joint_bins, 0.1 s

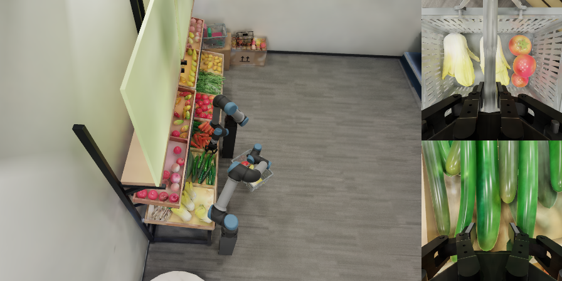R joints -137 -59 145 -207 -84 -37, 223 -170 288, 30 43 -85, 95 -19 24, 47. L joints 61 -41 78 -127 -90 203, -238 -105 276, 0 0 -100, 61 -79 0, 17. Camera 146 1296 2679, 2 -56 -83, -100 -5 1

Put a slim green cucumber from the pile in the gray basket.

128 129 127 127 128 128 141 128 128 128 128 128 128 1
